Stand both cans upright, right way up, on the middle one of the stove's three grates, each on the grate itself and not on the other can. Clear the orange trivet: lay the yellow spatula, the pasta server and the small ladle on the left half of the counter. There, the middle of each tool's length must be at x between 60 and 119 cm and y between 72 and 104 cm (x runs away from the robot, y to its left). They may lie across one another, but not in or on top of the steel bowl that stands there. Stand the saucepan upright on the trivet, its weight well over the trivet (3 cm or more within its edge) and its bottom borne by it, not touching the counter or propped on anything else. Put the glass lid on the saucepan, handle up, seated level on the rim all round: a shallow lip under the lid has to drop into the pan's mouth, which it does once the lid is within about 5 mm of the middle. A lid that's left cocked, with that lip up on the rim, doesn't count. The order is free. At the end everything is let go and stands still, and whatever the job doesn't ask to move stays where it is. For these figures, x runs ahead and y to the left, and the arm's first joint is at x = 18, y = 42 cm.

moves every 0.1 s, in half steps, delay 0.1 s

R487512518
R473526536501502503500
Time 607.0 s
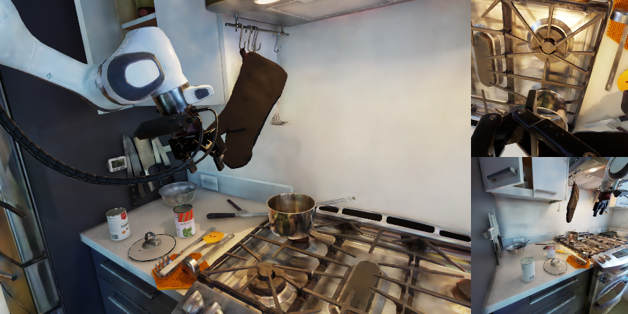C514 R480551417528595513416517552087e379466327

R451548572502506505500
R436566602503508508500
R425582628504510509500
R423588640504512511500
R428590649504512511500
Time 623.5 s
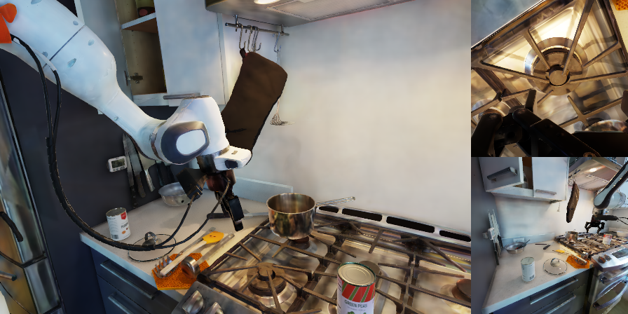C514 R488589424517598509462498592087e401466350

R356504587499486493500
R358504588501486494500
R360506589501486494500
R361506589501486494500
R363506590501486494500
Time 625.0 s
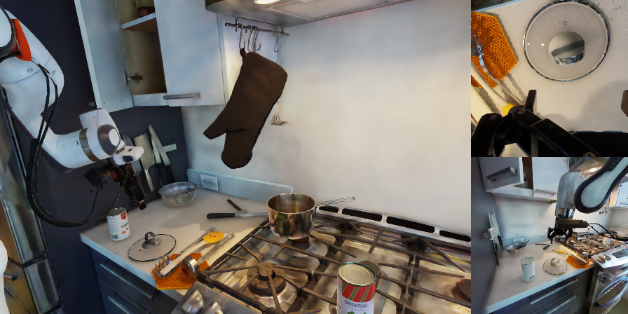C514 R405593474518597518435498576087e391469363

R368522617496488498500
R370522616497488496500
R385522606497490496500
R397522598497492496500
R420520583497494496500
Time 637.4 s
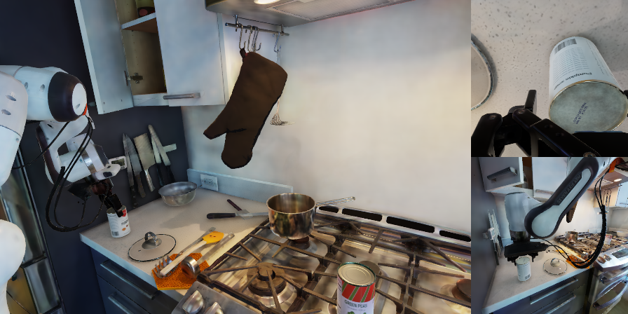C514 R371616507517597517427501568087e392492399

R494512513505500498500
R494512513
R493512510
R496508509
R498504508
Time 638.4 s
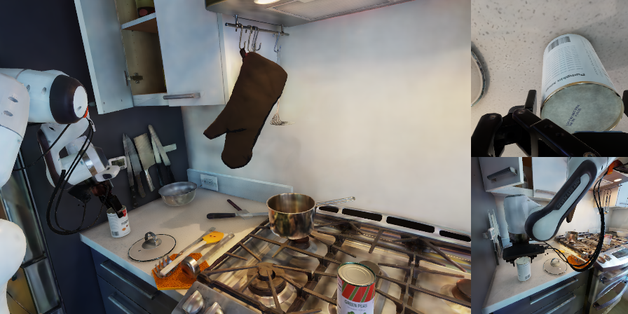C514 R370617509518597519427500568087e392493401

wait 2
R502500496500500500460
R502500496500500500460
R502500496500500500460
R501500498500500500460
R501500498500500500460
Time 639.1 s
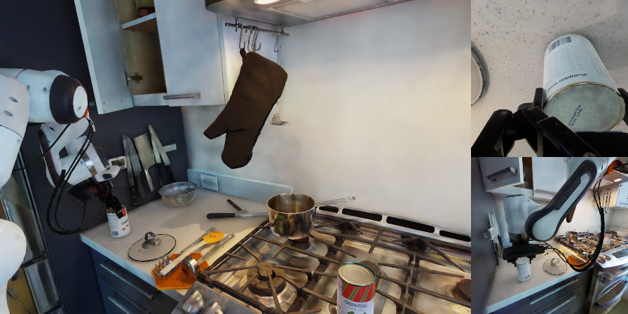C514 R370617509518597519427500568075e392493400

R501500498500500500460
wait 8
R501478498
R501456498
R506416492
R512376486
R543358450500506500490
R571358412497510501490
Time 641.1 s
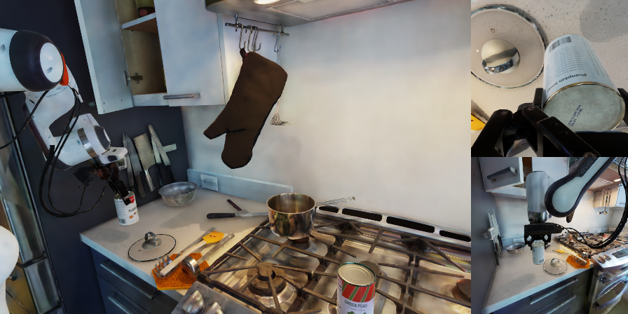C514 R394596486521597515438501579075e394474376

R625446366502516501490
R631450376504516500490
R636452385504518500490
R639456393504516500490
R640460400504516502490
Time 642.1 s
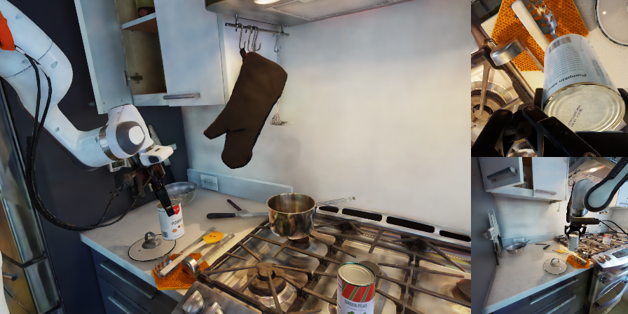C514 R450591447525597508462502593075e393466352

R640466418506516501490
R640468420506516501490
R640470422506516501490
R641474423504516500490
R643478424504516500490
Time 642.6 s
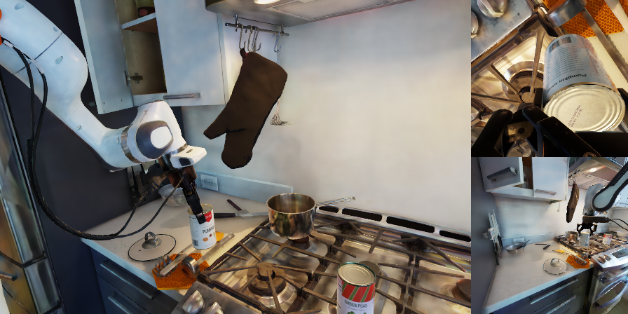C514 R476589429526597504475502597075e397466349

R648484428504516500490
R652490433504514500490
R657498433504514502490
R658504434504516502490
R663506434504516500490
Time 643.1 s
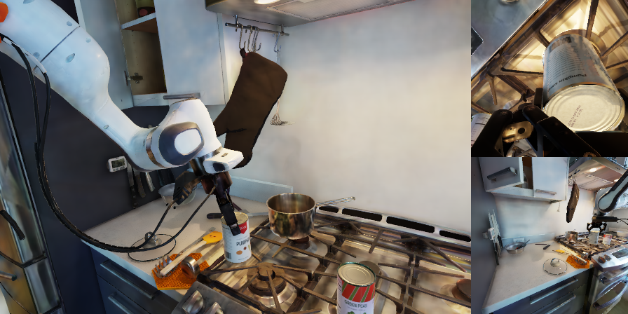C514 R499590412526597501487502599075e403467350

R665506435504516500490
R665508435504516500490
R665508435504514500490
R657512442504514500490
R647514448504512497490
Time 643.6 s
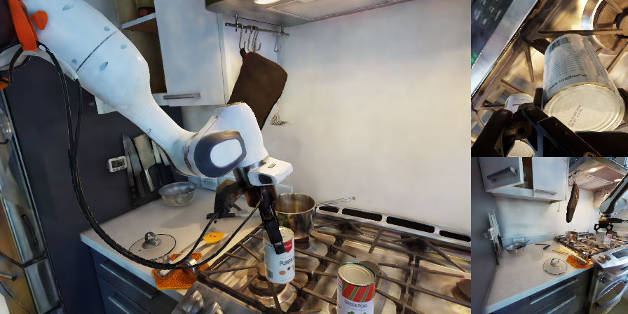C514 R525594395525597498501501600075e416471355

R618526465503508499490
R595536480
R565544499
R546548512505498498490
R531538518505498498490
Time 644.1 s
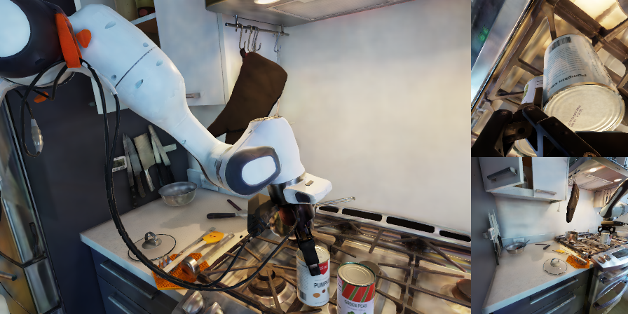C514 R539603387525597496506503600075e427477359

R524526519505496498490
R523506521505496498490
R518500518507498499490
R514500516506498501490
R514500516506498501490
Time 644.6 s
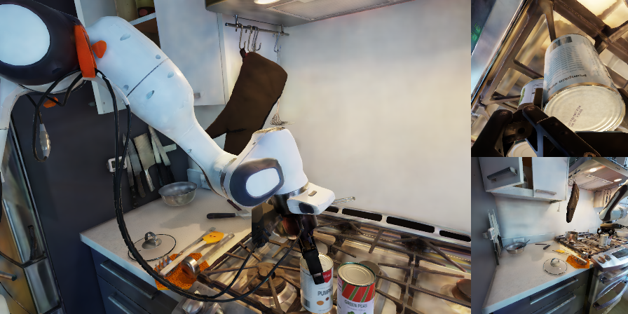C514 R540606388526596496506502600075e430480361

R514500516504496500490
R514500516504496500490
R513500513
R510500507
R507500504
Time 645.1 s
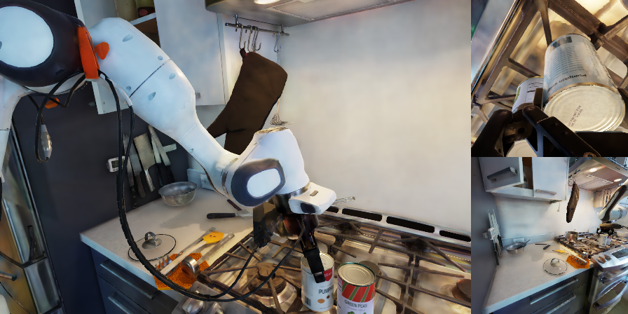C514 R541606389526597498505501600075e431480361

R505500503
hold
hold
hold
hold
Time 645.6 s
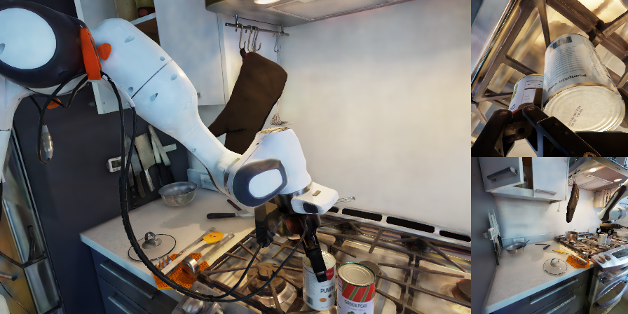C514 R542606390526597499505500600075e432481361

hold
R498500499500500500514
R498500499500500500513
R498500499500500500513
R498500499500500500507
hold
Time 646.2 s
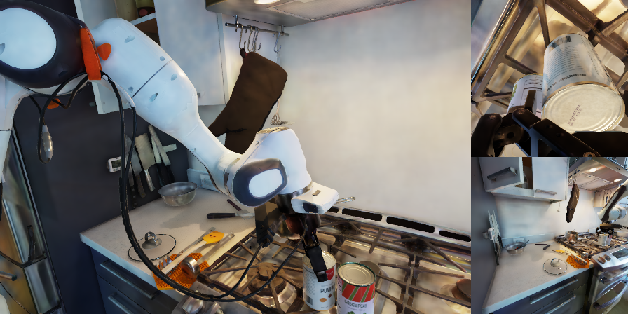C514 R542606390526596499505500600087e431480361

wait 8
R496478498
R496454498
R496410498
R495372497
R469352518498492504500
R442350536497482505500
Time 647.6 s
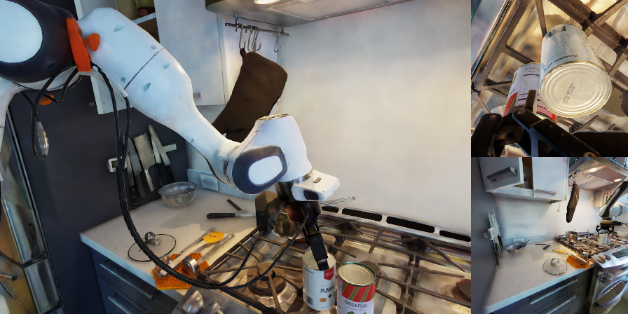C514 R542591392527596501503498600087e425476358

R403406568495470506500
R376464592493460505500
R360518602493454505500
R353550601490452506500
R360556597492450503500
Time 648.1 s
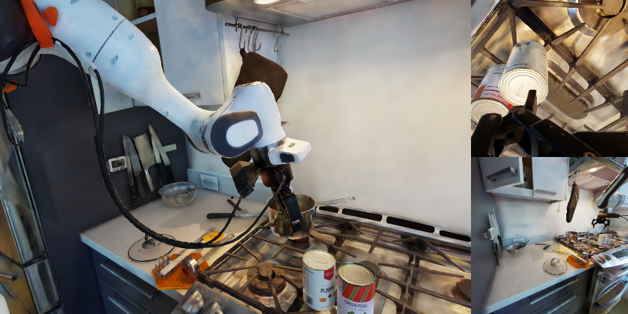C514 R524586410522597506481499598087e416472356

R366554594493450501500
R370550594494450499500
R372546595496452500500
R373546597496452500500
R375548598496452500500
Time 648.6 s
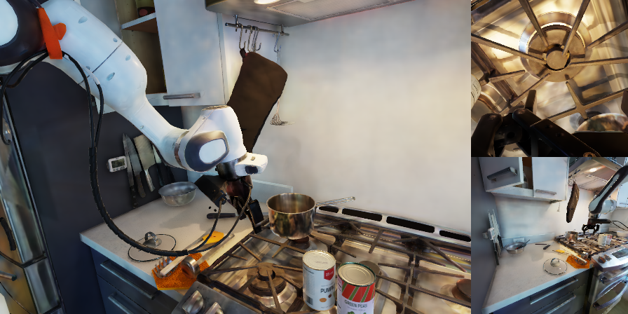C514 R500597430517598510452499588087e413472361

R377552602496450500500
R381558604496450500500
R386560604496452500500
R390562604496454500500
R404556593496458500500
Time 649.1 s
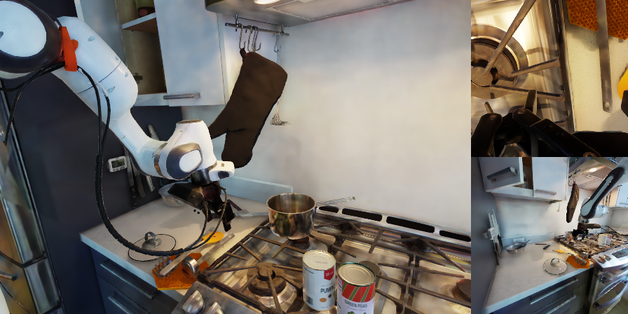C514 R475607450511598514428499569087e412473367

R419550587496460500500
R441540573496468498500
R457532563496474498500
R475522546497480496500
R487516536497486496500
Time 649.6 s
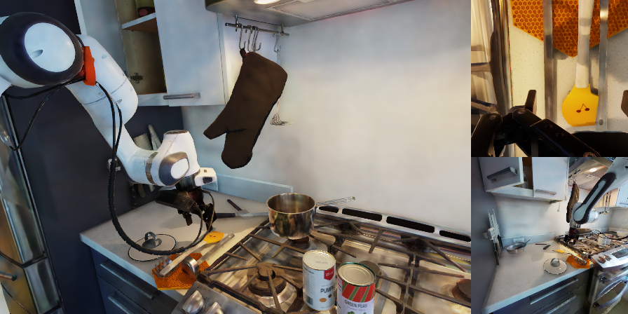C514 R460615463507599514416498554087e413477374

R497510523497490496500
R504506515497494496500
R506502510497496496500
R505502507
R504502506
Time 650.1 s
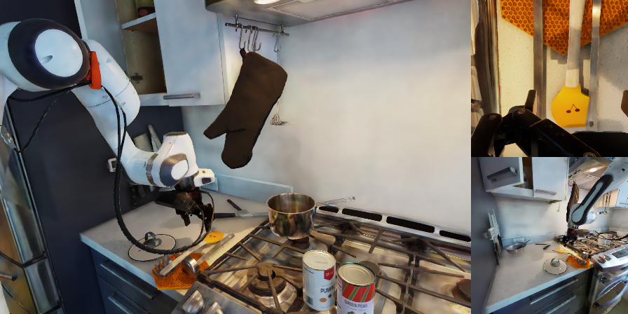C514 R460615465507599514414498552087e414478376

R504502506
R504502506
R503502504
hold
hold
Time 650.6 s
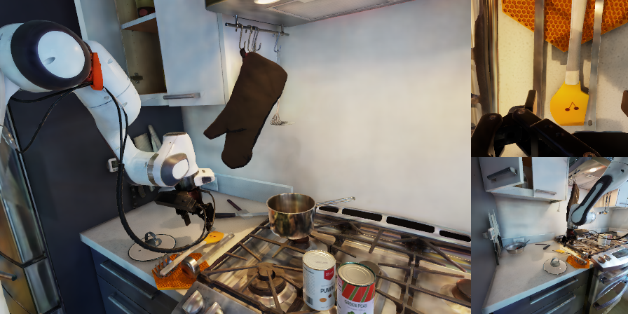C514 R460616466508599514413500550087e414479376

hold
R500498496
hold
hold
hold
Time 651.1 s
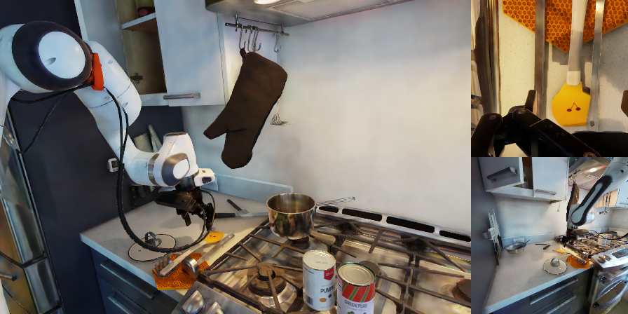C514 R460616466508599513414500551087e415479376

hold
hold
R498498499500500500460
R498498499500500500460
R498498499500500500460
R498498499500500500460
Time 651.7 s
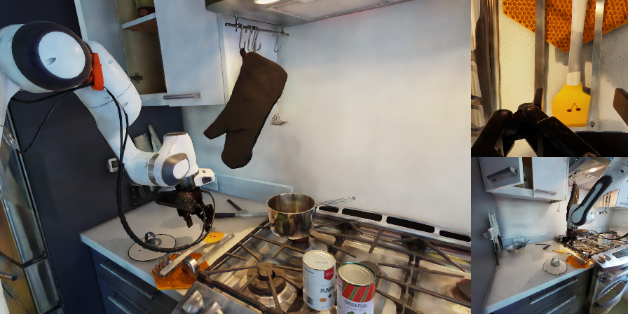C514 R460616466508599513414500551066e414479376

R498498499500500500468
R498498499500500500477
R500498500500500500487
hold
hold
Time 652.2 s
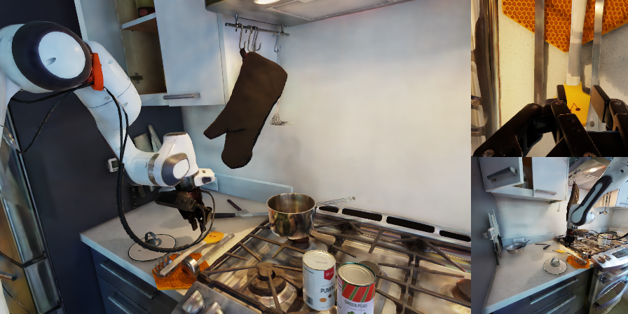C514 R460616466508599513414500551034e415479377

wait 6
R500514500
R501530503
R502548505500498500500
R503566508
R504576513
R507580521504498500500
R510576525
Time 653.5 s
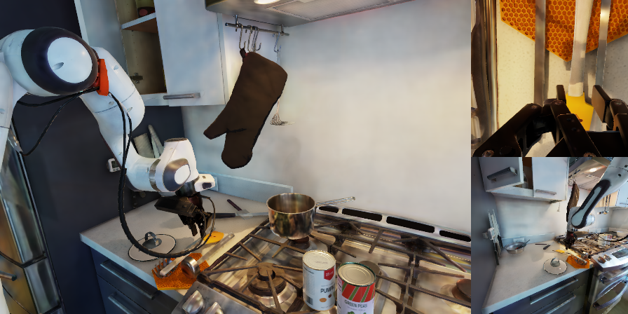C514 R460624465507599512413500550034e417482380

R510570525
R511554523
R509542522505498498500
R508528520
R507520517
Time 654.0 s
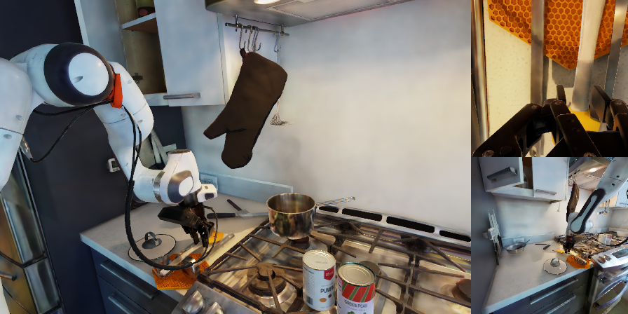C514 R460631466507599512413500549034e420486384

R506516514
R506516514
R504516513
R504516511
R503512508
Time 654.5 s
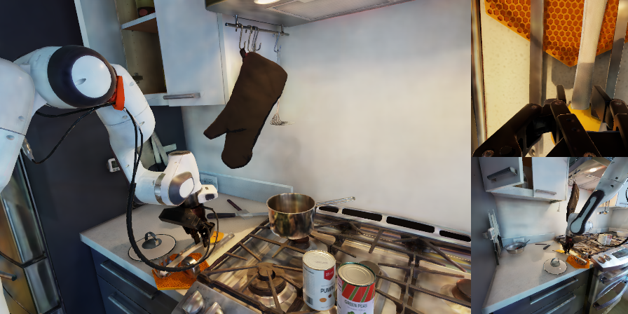C514 R461632467507599514413500549034e421487385

R503508504
hold
hold
R500496500
R498496499
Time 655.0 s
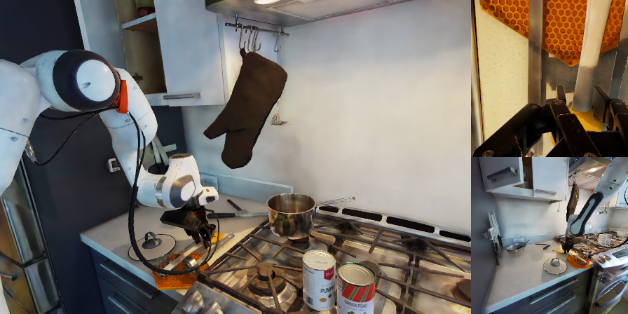C514 R461633468508599514413500549034e421488386

R499496497
R499496497
R499496497
R499496497
R499496497
R499496497
R499496497
R499496497
R499496497
R499496497
R497498496
R497498496
R497500496
R497500496
R497500496
R497500496497500501466
R497500496497500501466
R497500496498500499469
R498500499500500500478
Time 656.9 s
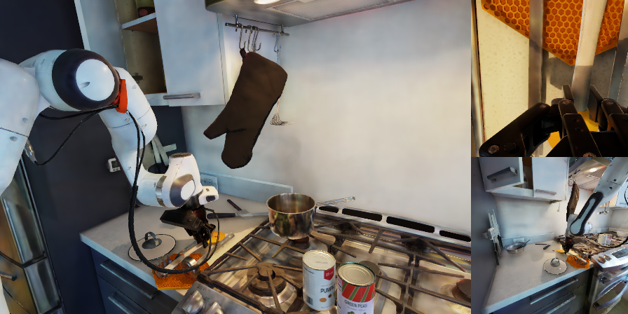C514 R461633468507599514413500549020e421488385

R498500499500500500480
R500500500500500500480
R500500500500500500480
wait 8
R500476500
R500454500
R496412503
R490378506502504501490
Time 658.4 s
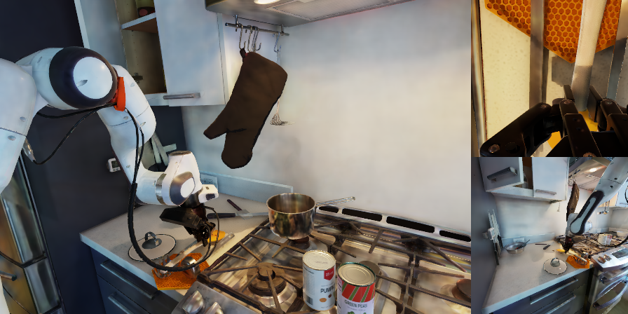C514 R462626468508599513413501549020e418485383

R457374537503520499490
R428382564505536498490
R393420594506548496490
R377454615506554496490
R380480628505560494490
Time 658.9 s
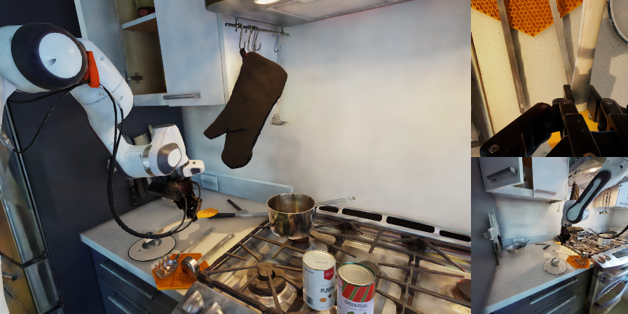C514 R445607481514598514427501569020e407479381

R391494633505562494490
R402508639506562492490
R406522643506562492490
R427556629505552494490
R444586613503542495490
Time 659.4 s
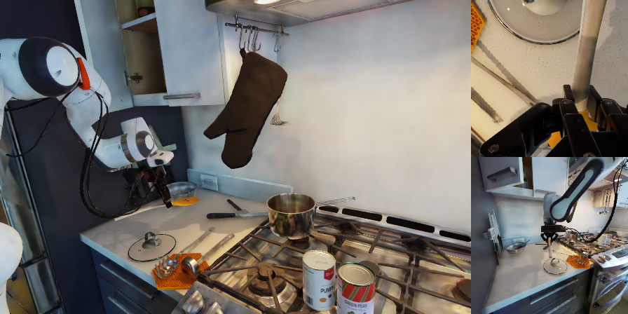C514 R424605500521597511455500589020e399484389

R475606581502528496490
R497614559500516496490e487590583
R513610540499508497490e493580568
R514604534
R508596533
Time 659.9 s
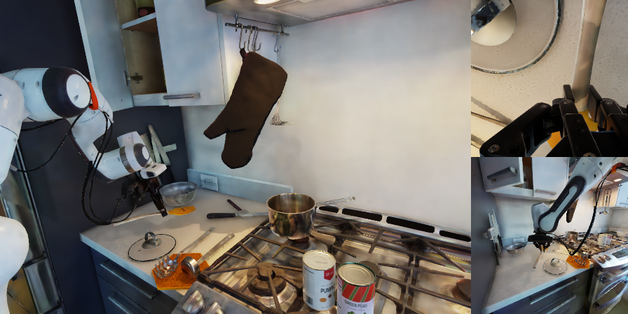C514 R420622506525597507467502594020e395495402

R503594530
R501578530
R502564528
R502546528
R502530528
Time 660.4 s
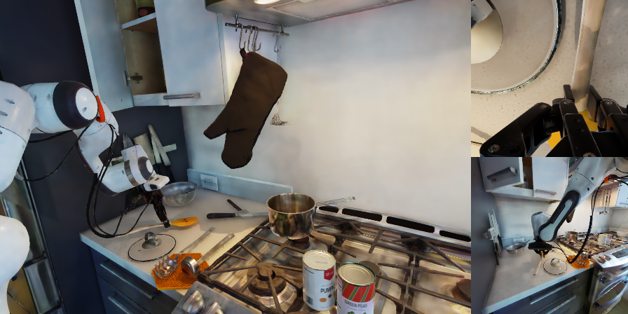C514 R420632507524597506467502594020e395501406

R501522525
R502520523
R501522521
R501522521
R500522518
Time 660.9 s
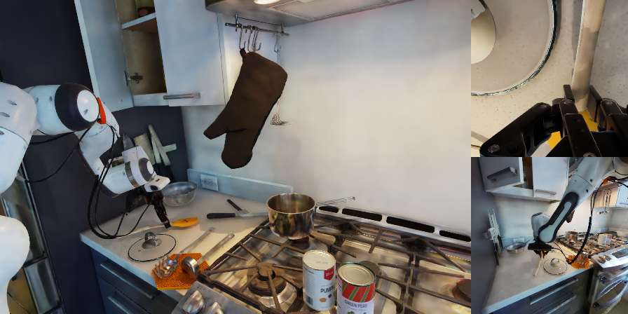C514 R420633508524597507467501594020e395502407

R500516513
R500510509
R500502504
R500496500
R501494498
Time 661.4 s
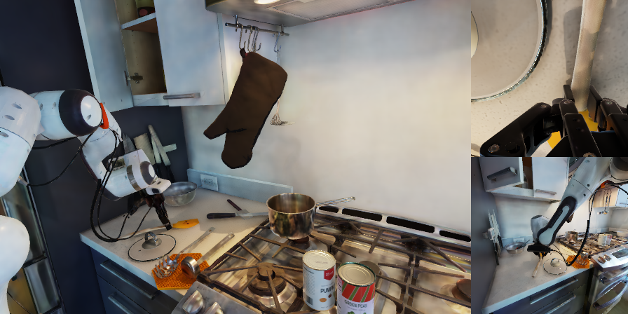C514 R420635510524597509466500594020e396505408

R499494497
R498496495
R498496495
R498496495
R498496495
R498496495
R498496495
R498498495
R498498495
R498498495
R498498495
R498498495
R498498495
R498500495
R500500496
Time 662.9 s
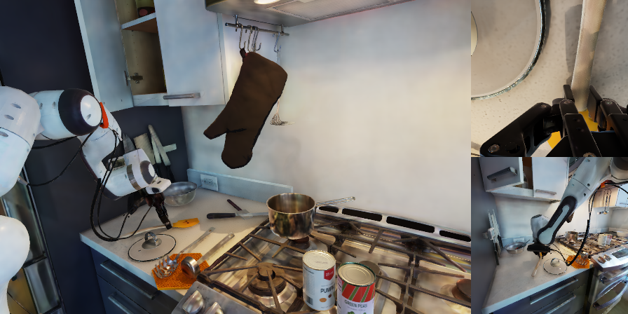C514 R420635510524597509467500594020e395505408

hold
hold
hold
hold
R500500500500500500514
R500500500500500500514
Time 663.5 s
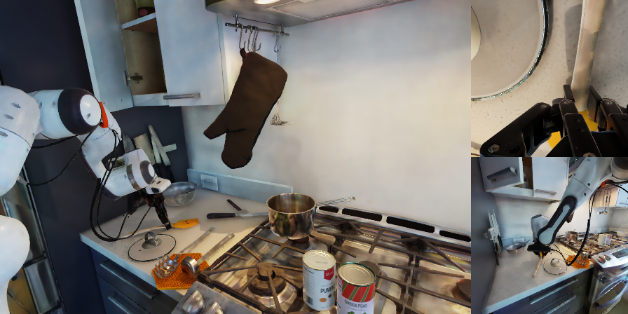C514 R420635510524597508467500594020e395504408

R500500500500500500514
R500500500500500500507
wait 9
R500478500
R500454500
R514432471499486502500
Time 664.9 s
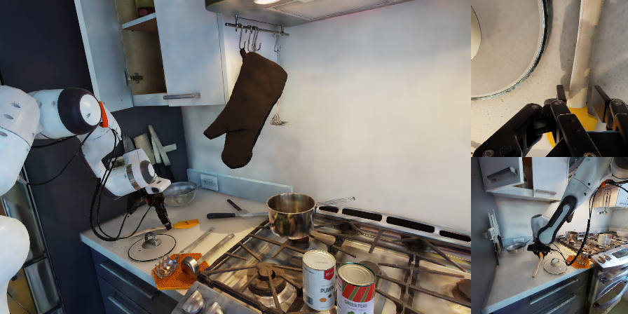C514 R420633510524597509467500594034e396502406

R525418441496474504500
R546428395492458507500
R560442362490448511500
R566456341491440513500
R567466330493434514500
